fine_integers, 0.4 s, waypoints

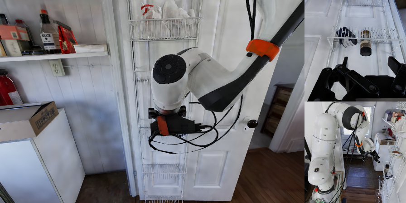R 521 305 100, 64 -23 -74, 28 96 -6, 88. Camera 45 485 389, 90 -22 -38, -25 -97 -3
52119,30527,9994,3197,23866,-2058,8840

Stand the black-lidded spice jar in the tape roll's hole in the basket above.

53589,31224,8868,3082,21813,-1648,8840
